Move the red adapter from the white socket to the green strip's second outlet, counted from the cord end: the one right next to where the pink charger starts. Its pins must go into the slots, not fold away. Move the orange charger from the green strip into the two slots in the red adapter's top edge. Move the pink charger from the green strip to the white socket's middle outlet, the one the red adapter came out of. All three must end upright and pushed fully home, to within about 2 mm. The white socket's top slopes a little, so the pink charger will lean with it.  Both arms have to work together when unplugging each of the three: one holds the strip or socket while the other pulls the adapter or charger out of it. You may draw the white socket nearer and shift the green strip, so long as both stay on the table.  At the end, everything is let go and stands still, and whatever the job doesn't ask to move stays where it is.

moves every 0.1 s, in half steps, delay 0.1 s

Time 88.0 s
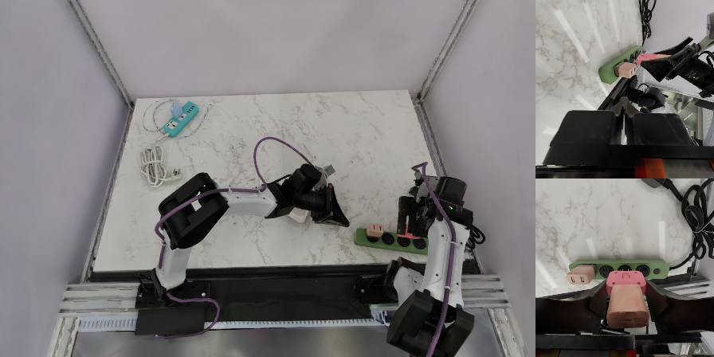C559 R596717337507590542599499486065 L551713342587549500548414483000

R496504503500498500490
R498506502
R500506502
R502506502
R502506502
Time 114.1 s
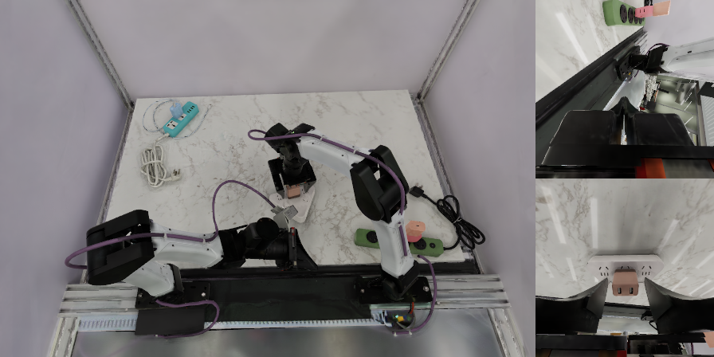C559 R515723373497599512596499527070 L526710310588546508547413484000

R506400513
R527406518500500500500
R549424517500498502500
R580448508
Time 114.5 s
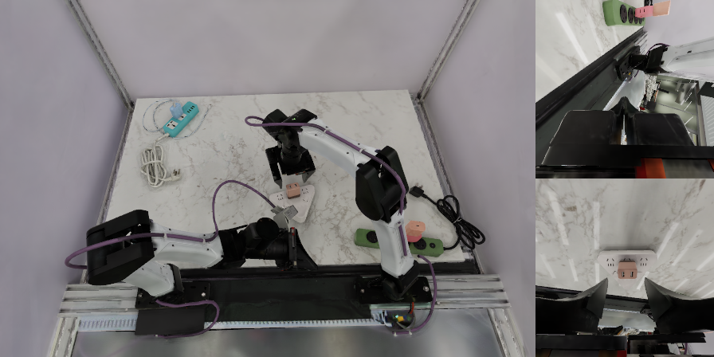C559 R515712376496599514596500526070 L526710310588546508547413484000

R596446506
R587444497
R570448494503492504500
R541460492502492502500
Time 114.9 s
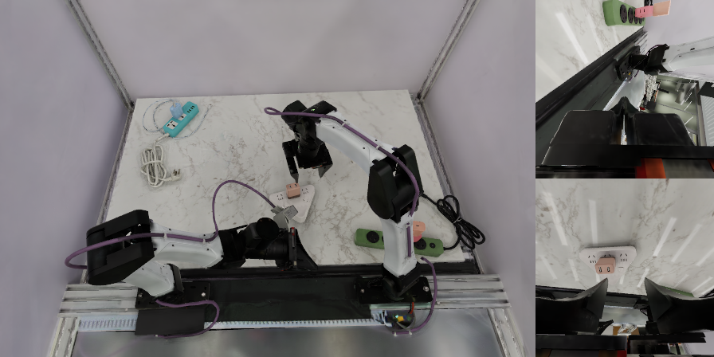C559 R528708378497599514597499523070 L526710310588546508547413484000

R521472491500492502500
R511478492500492502500
R509480493500494502500
R509480493500494502500
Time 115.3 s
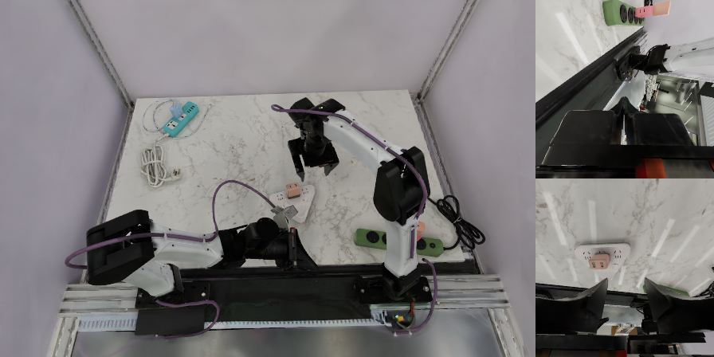C559 R530707378497599514597499525070 L526710310588546508547413484000

R507480495500494502500
R507478495
R506482497
R504488499
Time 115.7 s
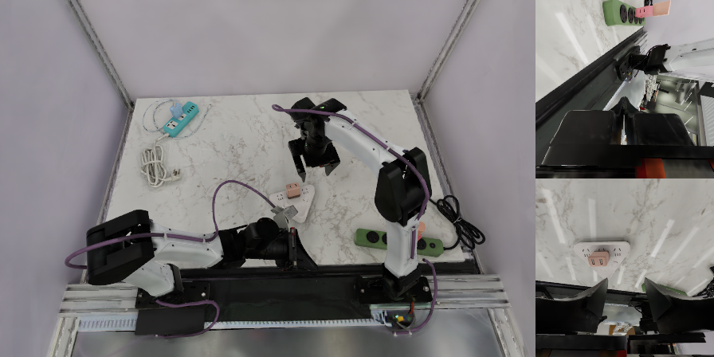C559 R530705377496599514596500527070 L526710310588546508547413484000

R500494502
R499498504
R497500505
R497500507
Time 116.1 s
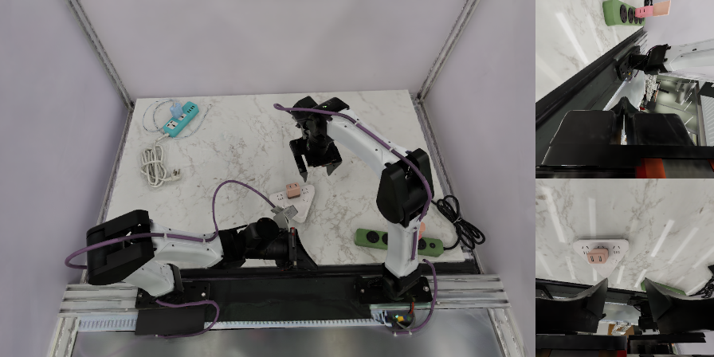C559 R531704377496599513596500528070 L526710310588546508547413484000

R497500507
R497500505
R497500505
R497500505
R498500502
hold
R500504500
R500504500
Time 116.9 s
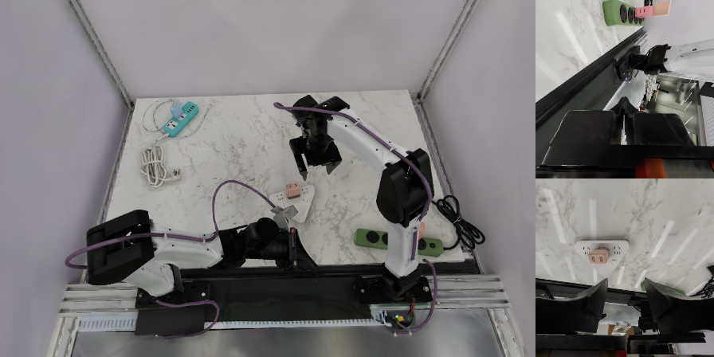C559 R531704377496599514596500528070 L526710310588546508547413484000

R500504500 L500500500500500500540
R500504500 L500500500500500500540
R500504500 L500500500500500500540
R500504500 L500500500500500500540
R500504500 L500500500500500500540
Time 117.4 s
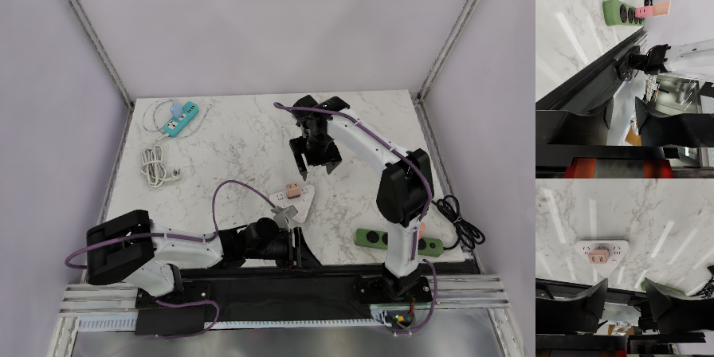C559 R531704377496599514596500528070 L526710310588546508547413484053

R500504500 L500500500500500500531
R500504500 L500500500500500500508
hold
hold
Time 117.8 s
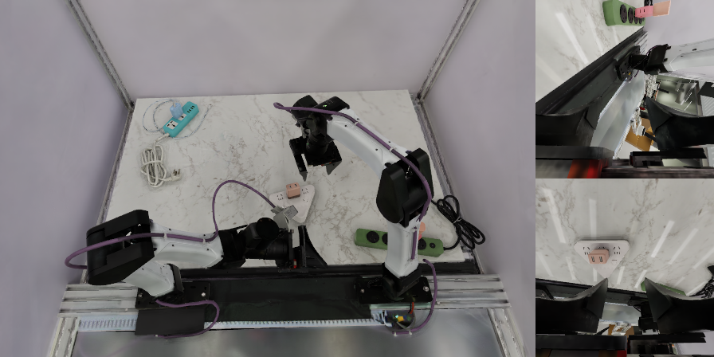C559 R531704377496599514596500528070 L526710310588546508547413484084

hold
hold
hold
hold
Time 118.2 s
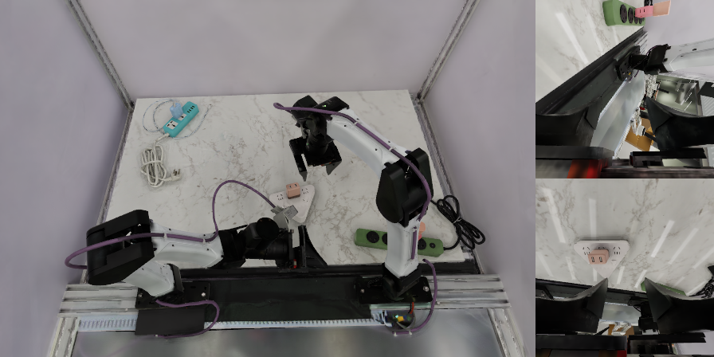C559 R531704377496599514596500528070 L526710310588546508547413484084

hold
hold
hold
hold
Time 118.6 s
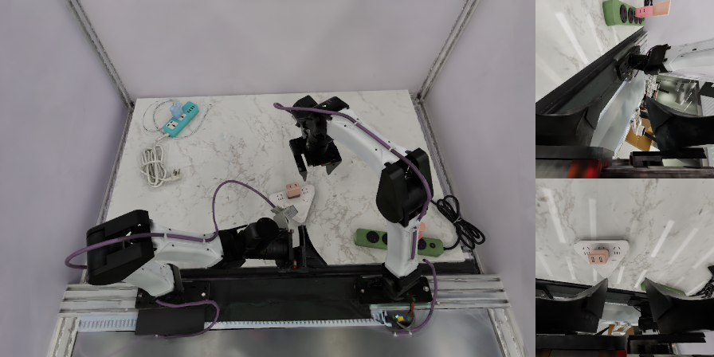C559 R531704377496599514596500528070 L526710310588546508547413484084

hold
hold
hold
hold
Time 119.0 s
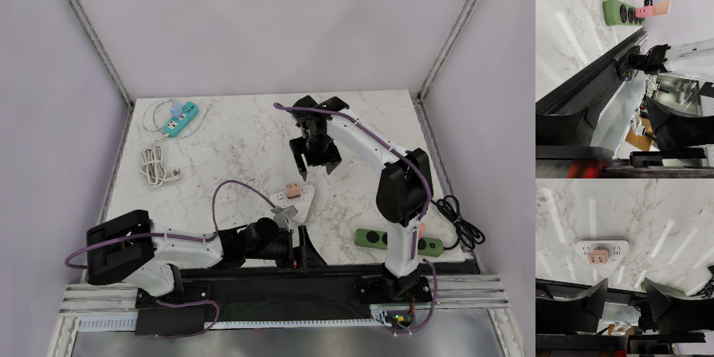C559 R531704377496599514596500528070 L526710310588546508547413484084

done
